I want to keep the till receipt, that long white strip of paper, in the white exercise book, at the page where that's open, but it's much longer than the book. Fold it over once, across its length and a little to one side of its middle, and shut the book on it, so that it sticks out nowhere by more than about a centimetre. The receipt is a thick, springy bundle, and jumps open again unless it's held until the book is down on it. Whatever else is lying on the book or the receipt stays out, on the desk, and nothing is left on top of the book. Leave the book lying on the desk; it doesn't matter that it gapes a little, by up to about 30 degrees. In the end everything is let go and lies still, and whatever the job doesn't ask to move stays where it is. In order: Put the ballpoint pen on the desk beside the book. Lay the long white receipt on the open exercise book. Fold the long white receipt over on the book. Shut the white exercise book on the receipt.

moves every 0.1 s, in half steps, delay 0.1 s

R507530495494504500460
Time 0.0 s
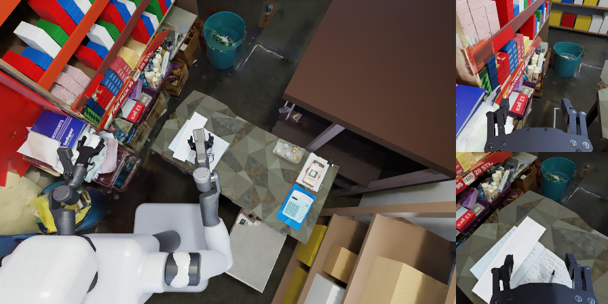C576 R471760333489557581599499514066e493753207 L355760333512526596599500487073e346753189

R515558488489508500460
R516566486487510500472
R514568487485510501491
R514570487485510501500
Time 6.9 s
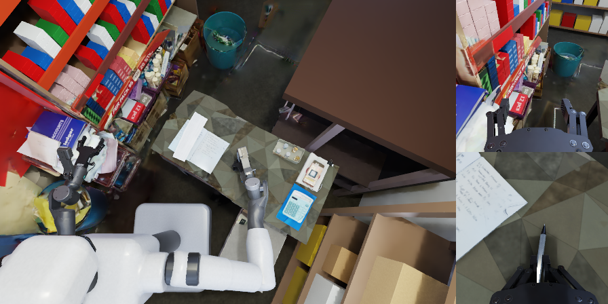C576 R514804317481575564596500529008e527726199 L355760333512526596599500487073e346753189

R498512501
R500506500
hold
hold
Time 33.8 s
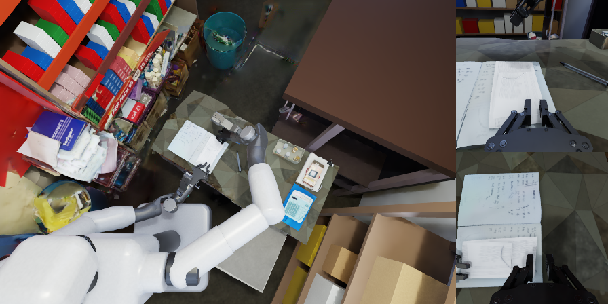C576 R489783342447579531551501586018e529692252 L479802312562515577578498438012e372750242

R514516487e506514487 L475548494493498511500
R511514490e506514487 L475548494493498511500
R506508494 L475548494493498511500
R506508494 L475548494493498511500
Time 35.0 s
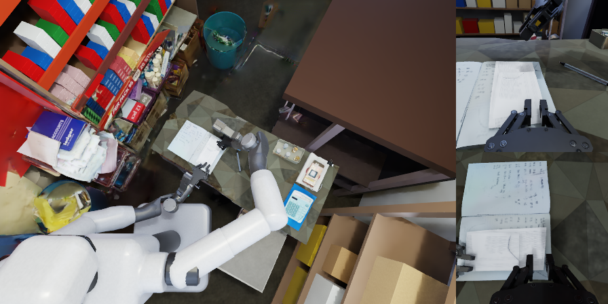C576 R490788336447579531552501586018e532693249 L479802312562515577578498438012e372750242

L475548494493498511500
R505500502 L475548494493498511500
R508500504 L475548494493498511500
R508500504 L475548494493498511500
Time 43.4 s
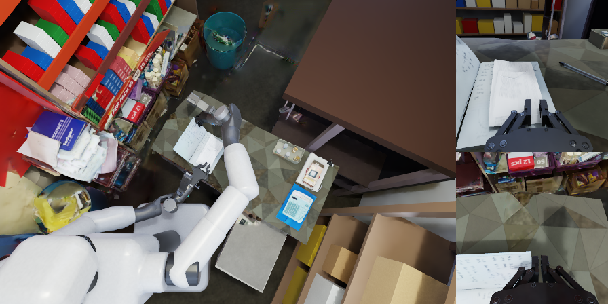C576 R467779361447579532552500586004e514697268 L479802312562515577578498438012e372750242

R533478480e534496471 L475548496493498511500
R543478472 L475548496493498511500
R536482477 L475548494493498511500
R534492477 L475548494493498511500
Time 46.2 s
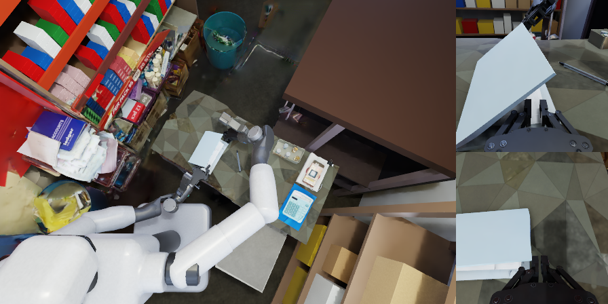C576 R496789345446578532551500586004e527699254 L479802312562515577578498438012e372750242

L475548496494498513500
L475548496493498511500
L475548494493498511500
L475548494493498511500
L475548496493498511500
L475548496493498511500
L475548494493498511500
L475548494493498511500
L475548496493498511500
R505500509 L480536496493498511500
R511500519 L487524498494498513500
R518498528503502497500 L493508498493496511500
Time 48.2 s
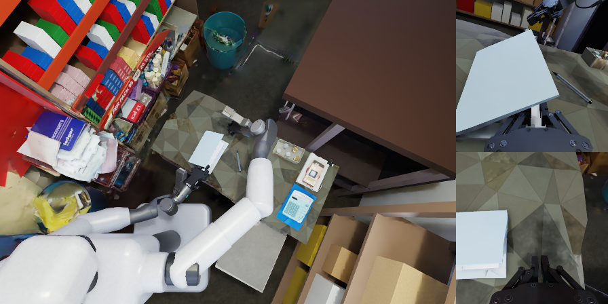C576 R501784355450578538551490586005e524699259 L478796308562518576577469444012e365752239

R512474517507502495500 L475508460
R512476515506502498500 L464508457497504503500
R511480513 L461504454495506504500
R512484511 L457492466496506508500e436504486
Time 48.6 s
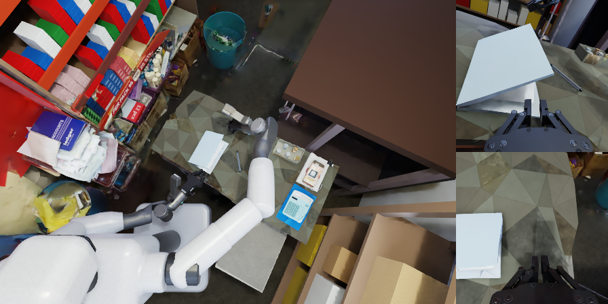C576 R503781356451578539551488585005e524697258 L472797300565519574575467442012e356753236

R508484512 L460486478498506513500e442500493
R506486511 L464480489500502511500
R505488509 L479488495
R505490509 L485488501500502506500
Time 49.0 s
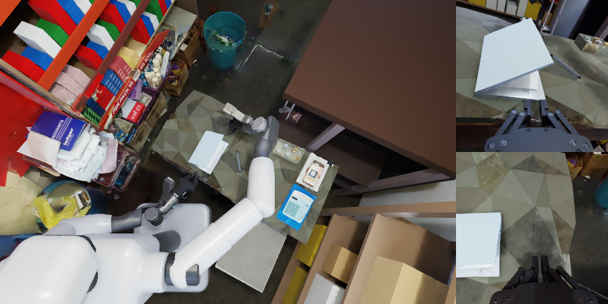C576 R503780357451578540551488585005e524697258 L465795296565525571575472440012e346753235

R505490509 L484488503499504509500
R505490509 L483484506500502506500
R507490508 L483488506499502504500
R506494506 L485490505500502506500
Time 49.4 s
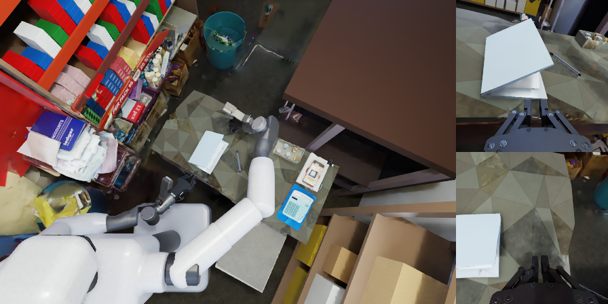C576 R503779357451578540551488585005e524697259 L463793296566528570575475439012e343752237

R506496504 L485490505500502506500
R503498503 L487488505499500504500
L487492506499500504500
L494494506
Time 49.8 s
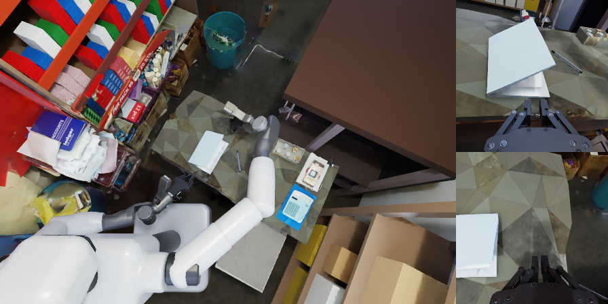C576 R504779358452578541551487585005e524697259 L461791296566531569575477438012e340751238

L496496506
L498498505
L496500506
L496500506
L495500504
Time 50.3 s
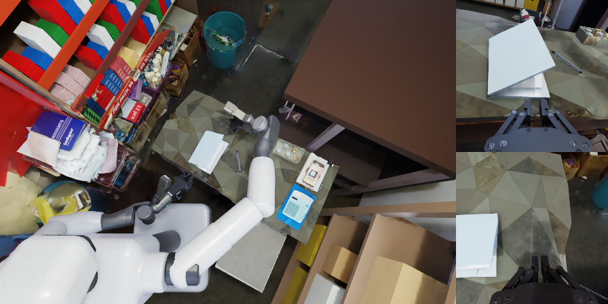C576 R504779358452578541551487585005e524696258 L461791296566531569575478438012e340751238

L499500503
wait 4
R479502478496500495500
R459504455490500491500
R447504446488498491500
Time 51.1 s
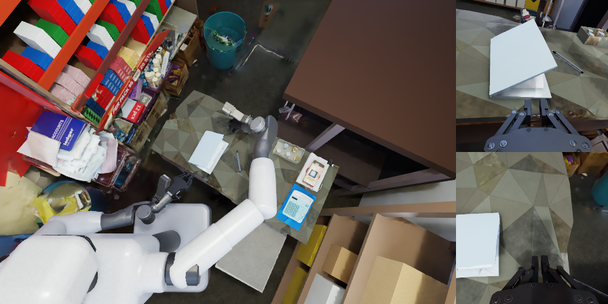C576 R501779354455581539552488585005e526695256 L460791296565531569575478438012e339751238

R447504446487498494500
R451506443487500492500
R454506446488500491500
R449504446487498492500
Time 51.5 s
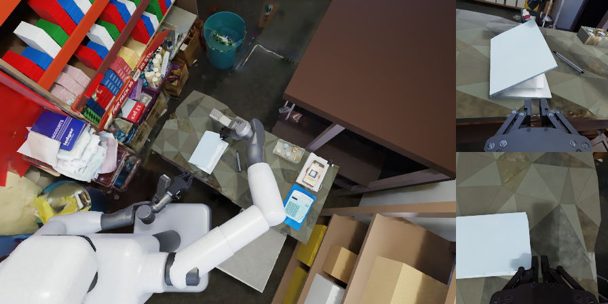C576 R491780343461586532552492585005e530691251 L460791296565531569576478438012e339751238

R451504443487498492500
R452504447489500493500
R454510446489500493500
R451514443487500492500
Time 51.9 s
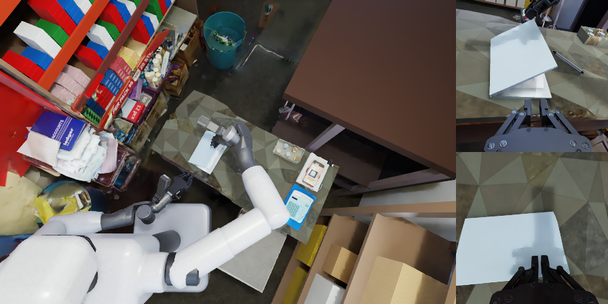C576 R481781333466591524552496586005e532690249 L460791296565531569575478438012e339751238

R460512452489500493500e501512497
R470528462495498498500e501520496
R475544464
R486536471
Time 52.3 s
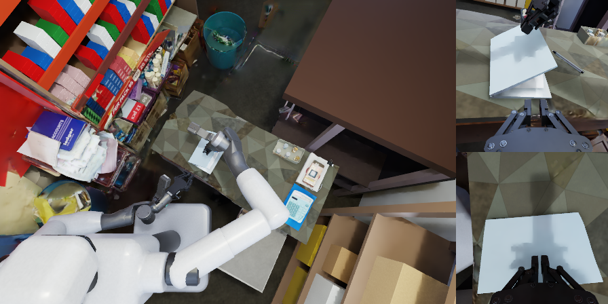C576 R475786326469593521551498586005e532692249 L460791296565531569575478438012e339751238

R502524480
R514522487
R518526485
R517526488
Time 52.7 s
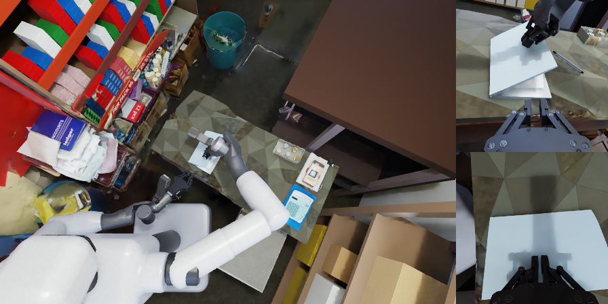C576 R476791323468593520551499586005e532693248 L460791296565531569575478438012e339751238

R515526488
R515524488
R509518490
R508516493
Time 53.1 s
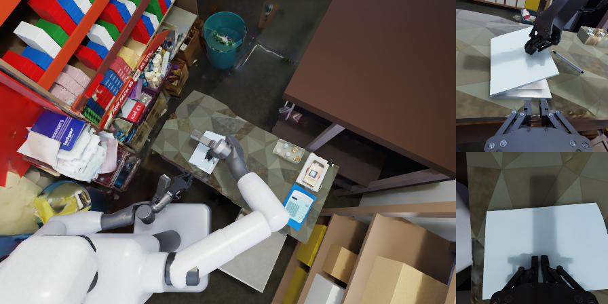C576 R477794322468593520551499586005e532694247 L460791296565531569575478438012e339751238

R508516493
R507518491
R507518491
R507518491
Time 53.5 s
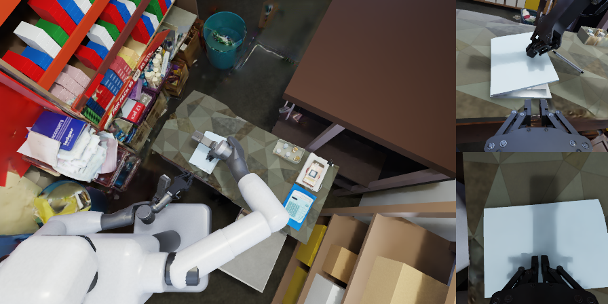C576 R479796322468593520551499586005e532695247 L460791296565531569575478438012e339751238

R506516492
R502512493
R501508496
R501506496
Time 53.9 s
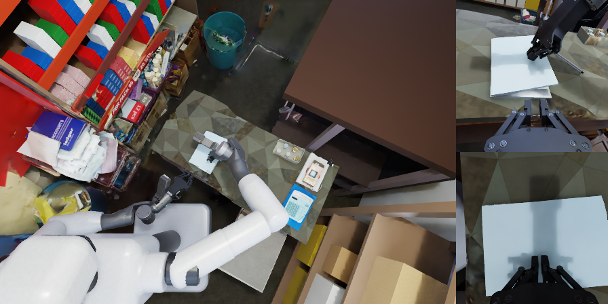C576 R479798321468593520551499586005e532695247 L460791296565531569575478438012e339751238

R502504495
R502504495
R502504495
R501504496
R501502497
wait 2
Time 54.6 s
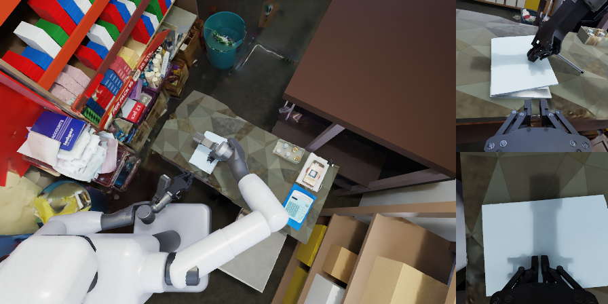C576 R479798321469593520551499586005e533695246 L460791296565531569575478438012e339751238

hold
R507472495501500504540 L500500500500500500540
R513442494505500509540 L500500500500500500540
R531440491512500515540 L500500500500500500540
R546454486514500521536 L500500500500500500529
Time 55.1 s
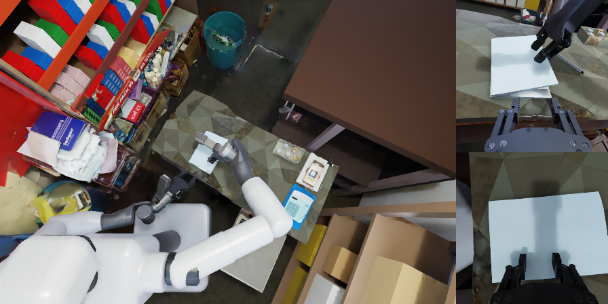C576 R482790319462590523551500586048e536693241 L460791296565531569575478438055e339751238

R555470481510502518524 L500500500500500500517
R532484489505502509511 L500500500500500500507
R524490490505500509500
R525488487508500510500
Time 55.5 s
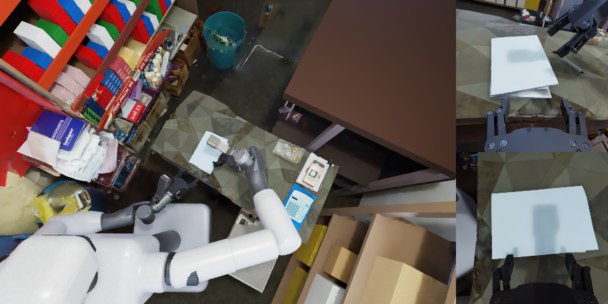C576 R489785316453584528550499586072e539690231 L460791296565531569575478438071e339751238

R534492488505502509500
R524494490503500508500
R519496493502502506500
R516496492502502506500
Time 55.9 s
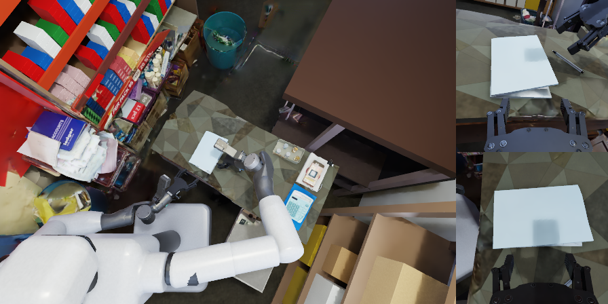C576 R495784314449580531551499586072e540690226 L460791296565531569575478438071e339751238

R513496494504500505500
R513496495
R513496494501502504500
R513496495502502506500
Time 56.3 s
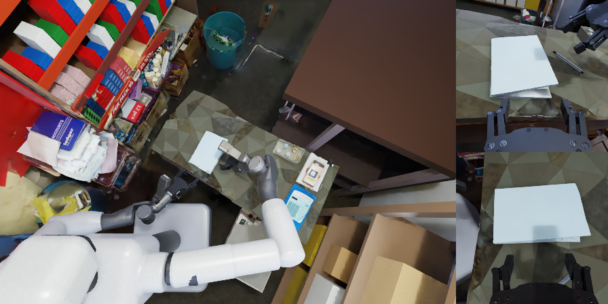C576 R497783313446578533551499586072e541689224 L460791296565531569575478438071e339751238

R509500497
hold
hold
hold
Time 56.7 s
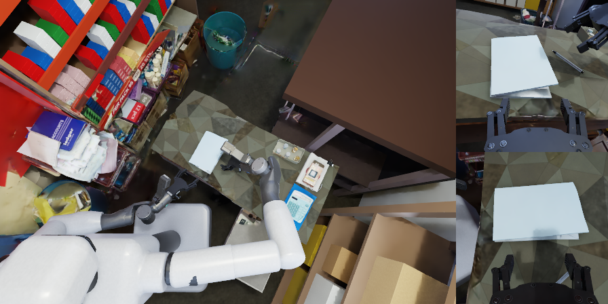C576 R498783312446577533552499586072e541689223 L460791296565531569575478438071e339751238

hold
hold
hold
hold
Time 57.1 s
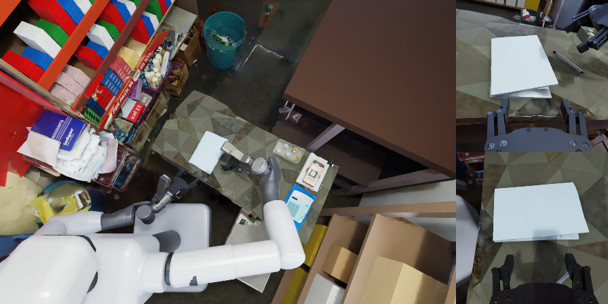C576 R498783312446577533552499586072e541689223 L460791296565531569575478438071e339751238

hold
hold
hold
hold
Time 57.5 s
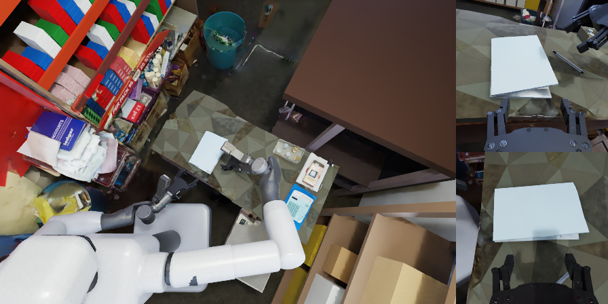C576 R498783312446577533552499586072e541689223 L460791296565531569575478438071e339751238

hold
hold
hold
hold
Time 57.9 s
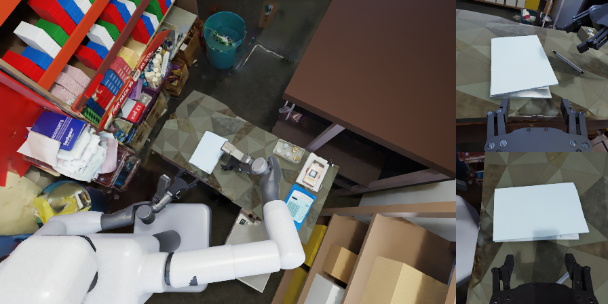C576 R498783312446577533552499586072e541689223 L460791296565531569575478438071e339751238

done
